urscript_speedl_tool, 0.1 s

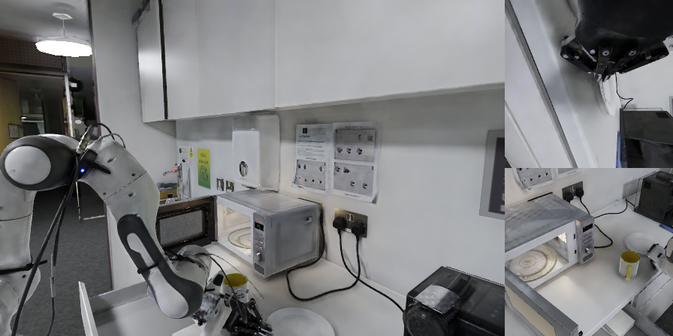R 39 542 681, 88 48 4, 48 -88 2, 7. Camera 561, 0 13 99, 100 0 0

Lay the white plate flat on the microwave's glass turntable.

speedl(in_tool([0.002, -0.001, -0.002, -0.03, 0.00, 0.02]), a=5)
rq_move(254)
